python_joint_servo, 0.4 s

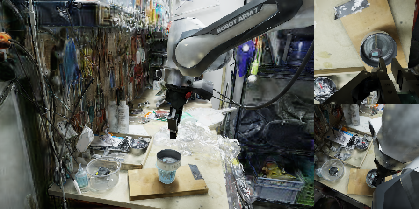R joints 3 -3 -3 -123 1 124 -25, 543 0 197, 5 1 -100, -39 92 -1, 16. Camera 209 528 506, 57 -75 -32, -79 -61 2
arm.servo_j([0.049, -0.055, -0.054, -2.140, 0.013, 2.159, -0.433])
arm.gripper.move(0.016)

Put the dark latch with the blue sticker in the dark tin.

arm.servo_j([0.049, -0.043, -0.059, -2.129, 0.021, 2.161, -0.442])
